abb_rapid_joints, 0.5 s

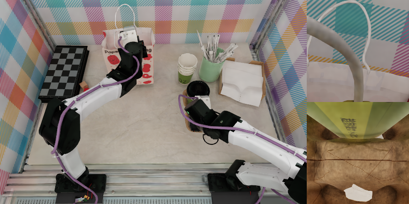R joints 46 62 44 -45 22 37, 223 -167 139, 56 5 -82, 6 -100 -1, 25. L joints -36 101 79 16 -41 -12, 488 91 329, 99 10 -8, 11 -98 14, 3. Camera -171 2 949, 51 1 -86, 0 -100 -1
T_ROB_R: MoveAbsJ [45.9,61.8,44.3,-44.8,21.8,36.9], vmax, fine, tool0;
T_ROB_R: g_MoveTo 24.7;
T_ROB_L: MoveAbsJ [-35.9,101.2,79.1,16.4,-41.0,-12.1], vmax, fine, tool0;
T_ROB_L: g_MoveTo 3.2;

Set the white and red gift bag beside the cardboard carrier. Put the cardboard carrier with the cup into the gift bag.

T_ROB_R: MoveAbsJ [37.2,57.3,56.9,-60.3,14.0,23.2], vmax, fine, tool0;
T_ROB_R: g_MoveTo 39.6;
T_ROB_L: MoveAbsJ [-40.2,90.7,66.0,19.0,-31.8,-11.3], vmax, fine, tool0;
T_ROB_L: g_MoveTo 0.0;
